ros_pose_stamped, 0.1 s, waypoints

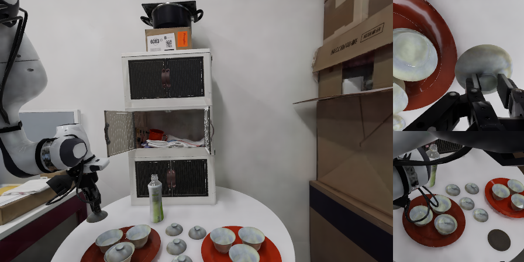R 470 233 124, 20 -5 -98, 30 95 2, 26. Camera 25 -382 459, 92 37 -6, 37 -93 -4
pose: {position: {x: 0.4701, y: 0.2333, z: 0.1244}, orientation: {x: 0.152, y: 0.983, z: -0.008, w: 0.104}}
gripper: {position: 0.0256}

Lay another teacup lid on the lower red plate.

pose: {position: {x: 0.4795, y: 0.2623, z: 0.0805}, orientation: {x: 0.162, y: 0.982, z: -0.015, w: 0.098}}
gripper: {position: 0.0000}
